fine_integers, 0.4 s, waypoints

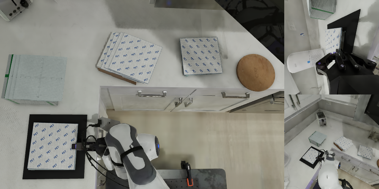R 315 395 38, 3 90 -44, -1 -44 -90, 11. Camera 299 193 990, 23 -7 -97, -2 -100 6
31504,39528,3812,-20241,326,-198,1067

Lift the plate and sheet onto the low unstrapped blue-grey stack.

31487,39250,5433,-19354,301,-235,30
